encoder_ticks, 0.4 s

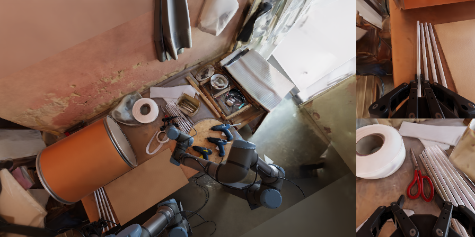R joints -43 -139 -78 -35 70 48, 718 124 15, 47 -4 -88, -9 -100 0, 88. L joints 2 -110 -123 -35 66 90, 224 795 21, 42 1 -91, 3 -100 0, 11. Camera 345 183 1400, 27 -10 -96, -34 -94 0
1554,467,1158,1651,2842,2595,88,2070,792,645,1645,2803,3072,11

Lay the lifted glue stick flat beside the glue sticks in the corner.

1554,453,1169,1656,2842,2595,88,2070,790,650,1642,2803,3072,26
